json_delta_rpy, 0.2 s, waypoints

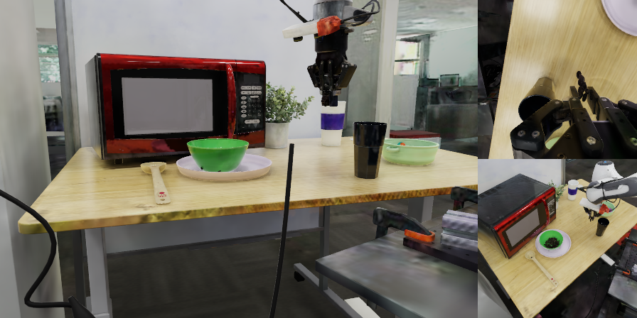R 447 2 182, 0 -2 -100, 100 0 0, 20. Camera -178 673 219, 82 -54 -20, -55 -84 0

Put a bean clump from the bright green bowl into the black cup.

{"arm": {"position": {"x": -41.5, "y": -30.2, "z": -3.7}, "rotation": {"roll": 1.3, "pitch": -0.3, "yaw": 0.5}, "grip": 0.00}}
